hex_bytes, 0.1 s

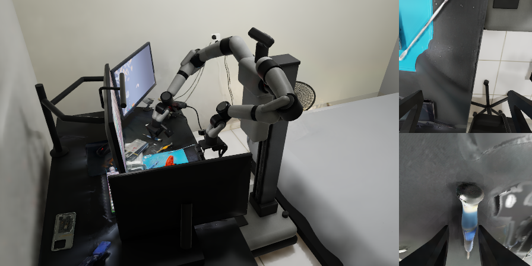R -255 1054 1510, -20 97 15, -54 2 -84, 31. L 52 935 1163, -1 100 -1, 93 1 37, 89. Camera 1070, 0 56 83, 100 0 0

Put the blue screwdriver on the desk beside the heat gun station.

80480080E800800800A3C80080080080080080001B
